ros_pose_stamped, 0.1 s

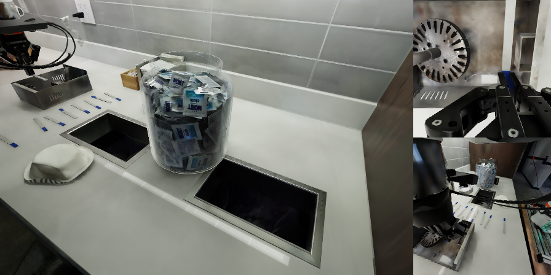R 472 415 111, -1 1 -100, -100 -10 1, 9. Camera 224 -541 395, 66 43 -61, 56 -83 3
pose: {position: {x: 0.4718, y: 0.4149, z: 0.1113}, orientation: {x: -0.740, y: 0.672, z: 0.004, w: 0.000}}
gripper: {position: 0.0089}

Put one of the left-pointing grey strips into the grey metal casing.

pose: {position: {x: 0.4852, y: 0.4511, z: 0.1181}, orientation: {x: -0.746, y: 0.666, z: 0.012, w: -0.015}}
gripper: {position: 0.0000}
